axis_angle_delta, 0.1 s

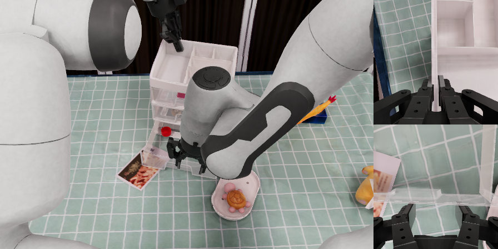R 397 43 57, 12 11 -99, -17 -98 -13, 50. L 697 90 226, -6 -34 -94, -98 18 1, 5. Camera -159 37 795, 69 2 -72, 4 -100 1

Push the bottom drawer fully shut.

right position: 2.5 0.3 -0.1; rotation: -0.45 -0.87 -0.19 5.0; gripper: 5.0
left rotation: -0.03 0.54 0.84 0.1; gripper: 0.0
